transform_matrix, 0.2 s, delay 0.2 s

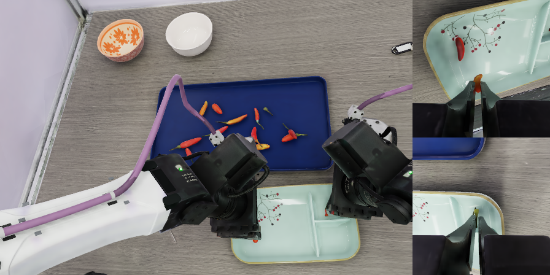R 214 -68 29, 36 26 -90, -1 -96 -28, 4. L 156 69 46, 17 -29 -94, 0 -96 29, 8. Camera 0 0 704, 44 22 -87, 10 -97 -20
right matrix: 0.933 -0.006 0.360 0.214 -0.107 -0.959 0.263 -0.068 0.344 -0.284 -0.895 0.029; gripper: 0.004
left matrix: 0.985 -0.003 0.172 0.156 0.048 -0.956 -0.291 0.069 0.165 0.294 -0.941 0.046; gripper: 0.008

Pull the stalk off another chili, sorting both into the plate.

right matrix: 0.935 -0.008 0.354 0.212 -0.105 -0.961 0.256 -0.069 0.338 -0.277 -0.899 0.028; gripper: 0.000
left matrix: 0.987 0.000 0.162 0.152 0.042 -0.966 -0.256 0.076 0.156 0.260 -0.953 0.034; gripper: 0.006
